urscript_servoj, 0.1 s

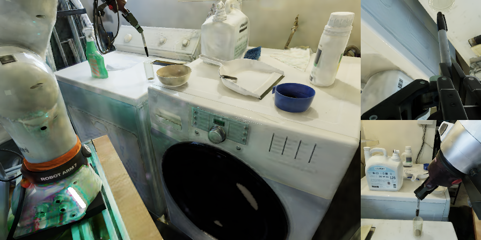R joints 10 25 60 -100 -59 105 97, 436 504 168, 52 -18 -84, 20 98 -9, 10. Camera 87 -485 347, 38 74 -56, 86 -50 -7
servoj([0.1693, 0.4317, 1.0406, -1.7417, -1.0227, 1.8331, 1.6934])
rq_move(226)

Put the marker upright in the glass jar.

servoj([0.1744, 0.4434, 1.0367, -1.7487, -1.0336, 1.8403, 1.7059])
rq_move(255)
